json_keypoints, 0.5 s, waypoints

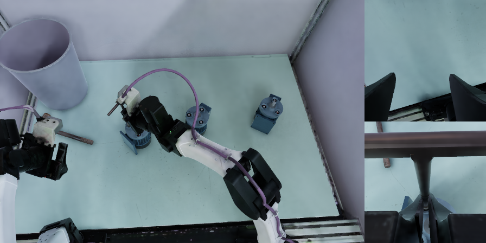R 376 168 154, 47 80 -38, 86 -51 0, 7. L 199 355 175, 48 -12 -87, -25 -97 0, 70. Camera -41 -21 926, 47 0 -88, 4 -100 2
{"right": {"points": [320.0, 71.9, 199.6, 364.4, 174.6, 154.0, 387.6, 160.9, 153.9]}, "left": {"points": [141.8, 369.6, 279.7, 187.7, 311.4, 175.3, 209.9, 398.1, 175.0]}}

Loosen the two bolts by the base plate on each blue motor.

{"right": {"points": [362.2, 50.0, 200.2, 360.8, 161.7, 155.1, 380.7, 160.1, 154.9]}, "left": {"points": [141.7, 369.6, 279.6, 187.5, 310.9, 175.2, 209.8, 398.4, 174.9]}}
